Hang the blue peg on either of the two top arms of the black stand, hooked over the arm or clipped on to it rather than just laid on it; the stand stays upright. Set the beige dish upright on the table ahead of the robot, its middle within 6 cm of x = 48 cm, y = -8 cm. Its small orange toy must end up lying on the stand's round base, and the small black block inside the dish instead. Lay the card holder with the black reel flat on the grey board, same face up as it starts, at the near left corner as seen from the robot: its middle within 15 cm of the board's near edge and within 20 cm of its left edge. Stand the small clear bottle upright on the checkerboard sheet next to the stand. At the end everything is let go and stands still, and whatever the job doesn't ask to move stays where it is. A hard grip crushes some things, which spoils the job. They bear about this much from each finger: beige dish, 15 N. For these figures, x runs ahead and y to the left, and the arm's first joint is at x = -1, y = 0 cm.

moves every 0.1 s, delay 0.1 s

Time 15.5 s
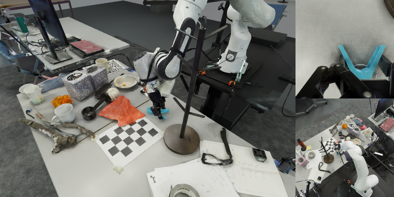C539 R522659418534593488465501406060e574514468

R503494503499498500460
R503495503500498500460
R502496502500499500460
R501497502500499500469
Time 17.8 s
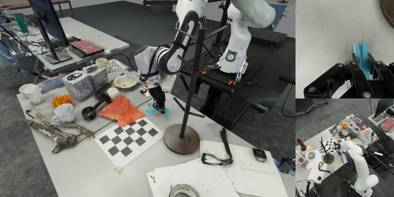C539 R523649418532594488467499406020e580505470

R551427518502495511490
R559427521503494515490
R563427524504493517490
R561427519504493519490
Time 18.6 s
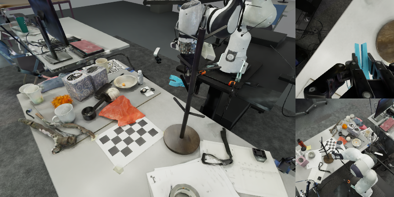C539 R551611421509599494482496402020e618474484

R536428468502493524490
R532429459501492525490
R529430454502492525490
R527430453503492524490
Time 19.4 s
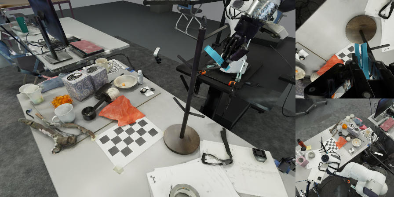C539 R573570397465593494504495400020e647469500

R516439452503494519490
R511452461502496515490
R506463468502497512490
R501477477501499508490
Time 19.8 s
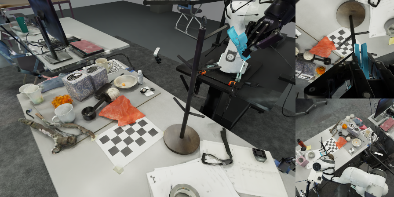C539 R580553385448585493512499401020e651469501

R498487483501500505490
R496493486501501503490
R495496488
R496496487
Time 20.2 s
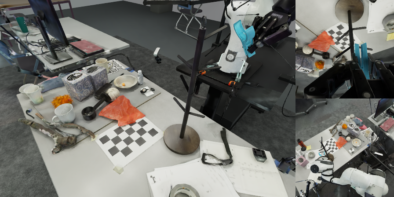C539 R581551384446584493513500401020e651469500

R496496487
R497496488
R497498492
R497499496
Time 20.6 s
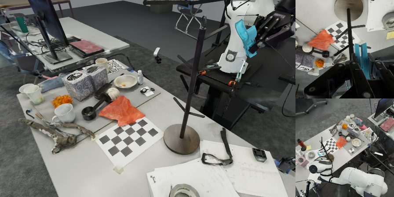C539 R580550381445583493512500401020e650469498

R498500499
hold
R501499502
R502499502
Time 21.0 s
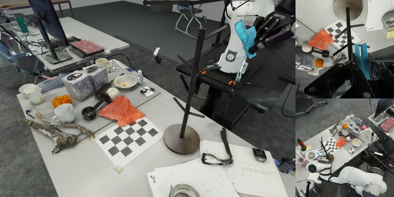C539 R580550380445583494512500401020e649469497

R501499502
R501499502
R501499502
R501499502
R501499502
R501499502
R501500502
R501500502
R501501502
R501502502
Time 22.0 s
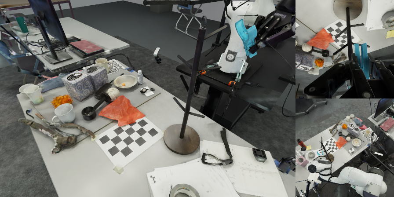C539 R580549380445583494512500401020e649469497

R501502502
hold
hold
hold
hold
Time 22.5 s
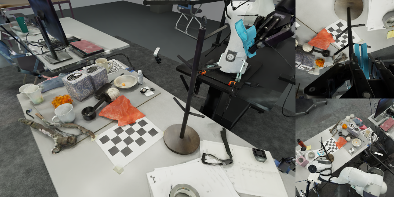C539 R580550381444583494512501401020e649469497

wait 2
R491501498
R483501497
R474502496
R468503494
R464503491
R463504488
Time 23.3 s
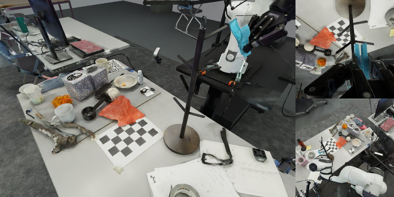C539 R575550382444583495510501400020e649469497

R463503486
R463503485
R465502485
R467502485
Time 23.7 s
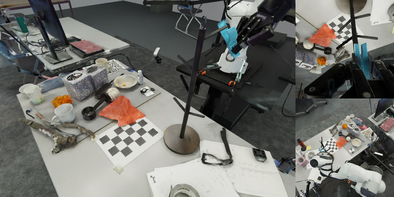C539 R567551382444583495509500400020e645469494

R475502486
R482501487
R488501488
R490500489
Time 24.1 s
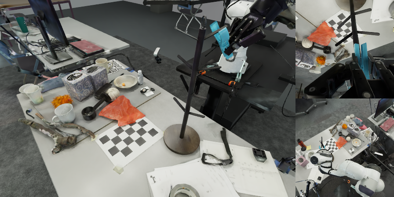C539 R562551381444583495509500400020e642469492

R490500490
R490500490
R491501491
R493501494
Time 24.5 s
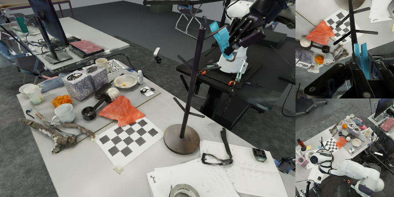C539 R560551379444583494511500401020e641469491

R496501496
hold
hold
R502499501
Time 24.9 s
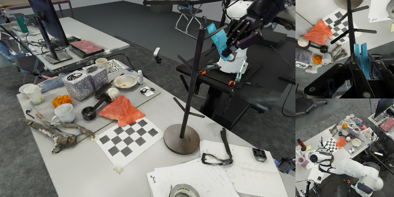C539 R559551378445583494512500401020e639469490

R502499502
R502499502
R502499502
R502499502
R502499502
R502499502
R502499502
R502499502
R502500502
R502501502
R501502502
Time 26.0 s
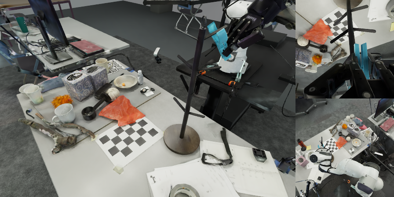C539 R559551378445583493512500401020e639469490

R501502502
R501501502
hold
hold
hold
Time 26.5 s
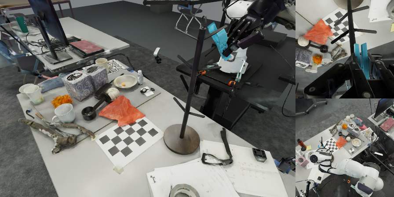C539 R559551378444583494512501401020e640469491

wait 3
R500501500499501500540
R499502500499501500540
R498503499499501500540
R498503499499500500540
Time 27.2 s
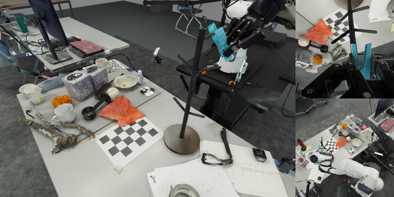C539 R559551379445583494512501401034e640469491

R497503498499500500540
R496504498499500500539
R496504498499500500530
R495505498499500500520
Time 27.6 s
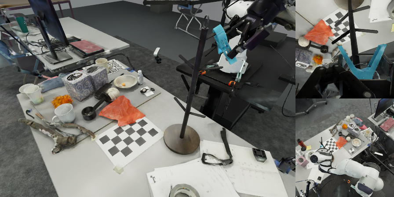C539 R559552379445583494512501401075e640469491

R508498499499500500511
R521492500
R534485502
R544481506
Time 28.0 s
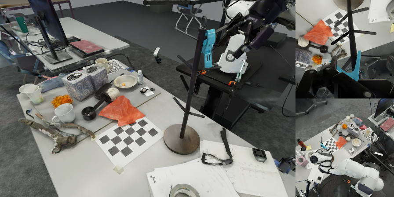C539 R563550378445583492513500401087e642469492

R541481514500501497500
R535483519500500495500
R513488534498497486474
R494492546497493478474
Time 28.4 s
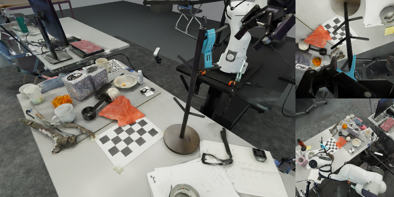C539 R575545380449585490514497401084e648469499

R470496561495490470477
R457499568493487465487
R453507569492488466500
R455515566493489469500
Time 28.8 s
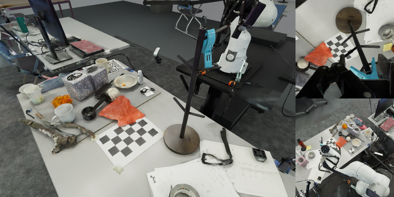C539 R565544398475595483519488403061e649469507

R459526560496493477500
R461535555498496483500
R461547551501502492500
R459555550503506499500
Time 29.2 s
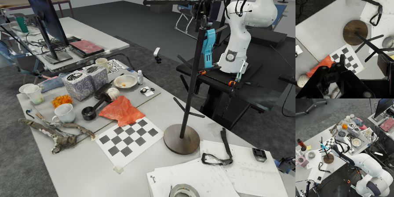C539 R549552421499597477519478404061e644469510

R457561550505509505500
R455564552506510509500
R453565555507511510500
R452565556507512511500
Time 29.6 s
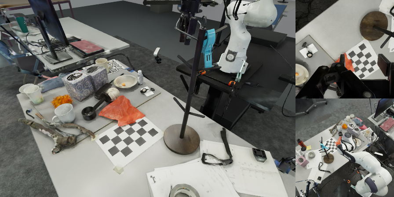C539 R537570436491598482511483402061e640469507

R452565557507514511500
R452566557507514511500
R452566556507514511500
R451567556507514511500
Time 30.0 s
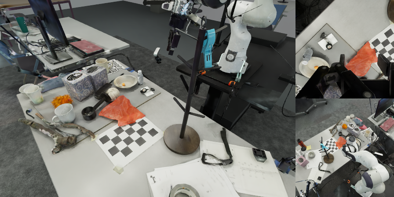C539 R526586452479597489501489401061e634469503

R450567556507514511500
R449568556507514511500
R449569556507514510500
R448570555506514510500
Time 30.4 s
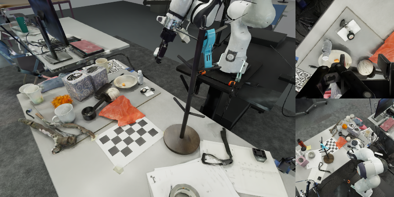C539 R512606471465594501486496401061e616473495

R449564550506513510500
R450560544506512509500
R456548531506508508500
R462538522506505507500
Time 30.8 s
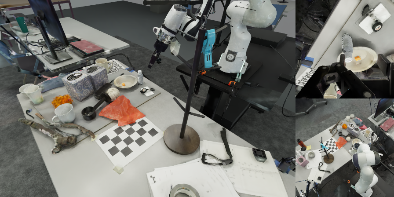C539 R503621485459591508474497404061e601480487

R471524513505502505500
R478514507504501503500
R484506504502500502500
R487501503
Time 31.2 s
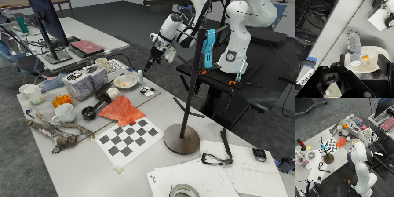C539 R498628489457589513471499404061e592488477

R490500503
R491501503
R492501503
R494502503
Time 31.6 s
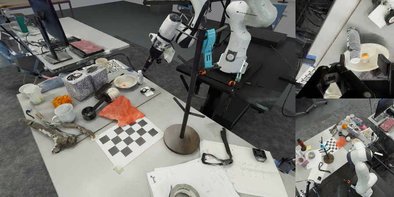C539 R496628489456589513471500404061e592489476

R497502502
R499502501
hold
hold
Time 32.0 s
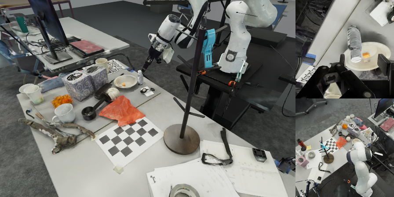C539 R495629490455589513471500404061e590490476

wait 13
R495510503
R489520506
R483531508
R479541508
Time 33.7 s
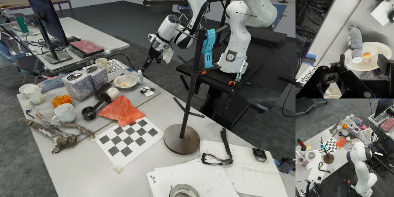C539 R494630491455589513471500404061e588492476

R477546506
R476547505
R478542502
R480537501
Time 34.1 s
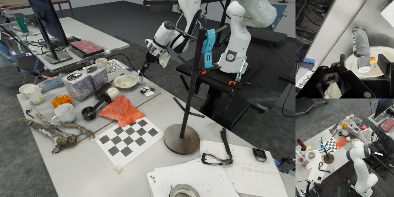C539 R489640494456589513471500404061e581500475

R485526499
R489518498
R492512497
R494509497
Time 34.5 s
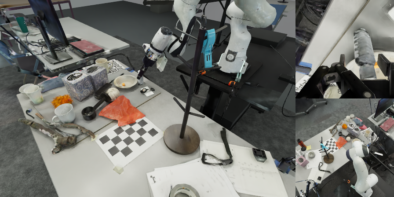C539 R486645494456589514472501404061e577505474

R496508497
R497508497
R497508498
R498506499
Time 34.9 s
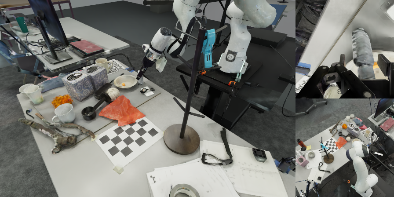C539 R486646494456589513471500404061e576506474

R498503500501500500460
R499500501501500500460
R500499500501499500460
R501498500501499500460
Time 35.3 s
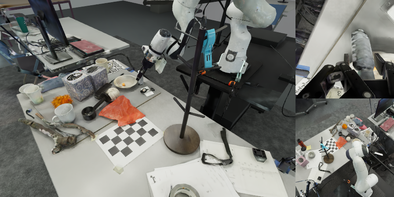C539 R485647494456589514470500405038e575507474

R501499500501499500462
R501499500500500500464
R501499500500500500464
R501499500500500500464
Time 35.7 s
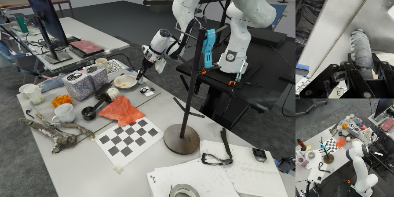C539 R485647494455588514471500404035e576506474

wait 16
R501481500
R501463500
R501441500
R503425501
R507424494501498498490
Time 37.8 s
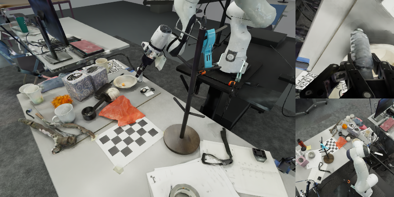C539 R484639493454588513471499404035e579501476

R512428486500496498490
R520448465501489498490
R525466446501484498490
R530487428502479498490
